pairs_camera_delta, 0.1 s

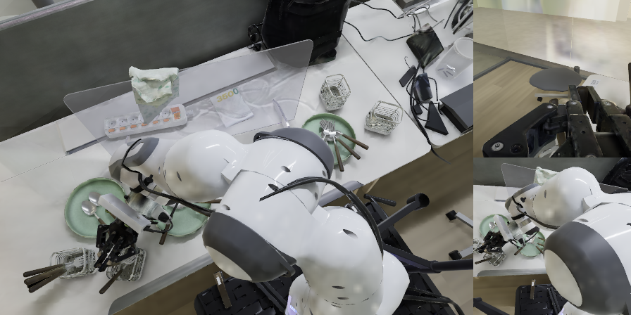R -350 279 776, -54 83 -12, -83 -50 24, 14. Camera 1039, 0 -38 -92

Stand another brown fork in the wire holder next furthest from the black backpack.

position x=-7 y=+0 z=+9 rotation rx=+0.5 ry=-1.2 rz=+0.0 grip=-14
